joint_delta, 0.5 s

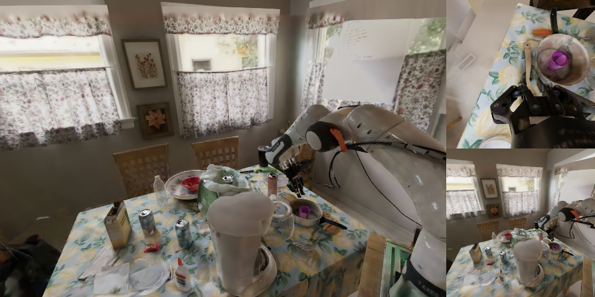R joints -22 61 -19 -75 3 107 -28, 460 -397 61, -49 7 -87, 13 99 1, 34. Camera 158 552 722, 63 -68 -36, -75 -66 -7

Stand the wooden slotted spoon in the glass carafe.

R494527503510502524502501
